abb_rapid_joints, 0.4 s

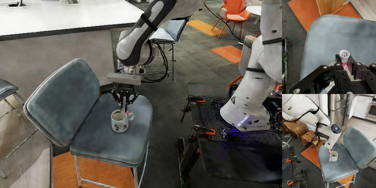R joints -8 24 6 -124 39 143 57, 558 50 218, 3 43 -90, 100 -6 0, 17. Camera 456 523 750, 4 -74 -67, -100 -8 4
MoveAbsJ [-7.6,24.5,5.9,-124.2,39.4,143.2,57.2], vmax, fine, tool0;
g_MoveTo 17.3;

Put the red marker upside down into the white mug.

MoveAbsJ [-16.5,29.9,7.4,-114.0,44.5,128.5,48.4], vmax, fine, tool0;
g_MoveTo 0.0;
